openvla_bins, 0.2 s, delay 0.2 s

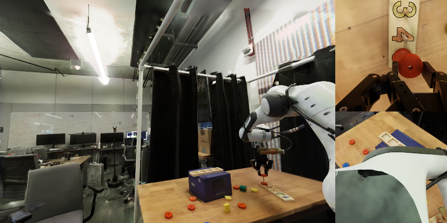R 623 410 888, 4 99 -13, -100 5 3, 37. Camera 395, -4 -99 14

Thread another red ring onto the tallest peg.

129 128 129 128 128 128 0
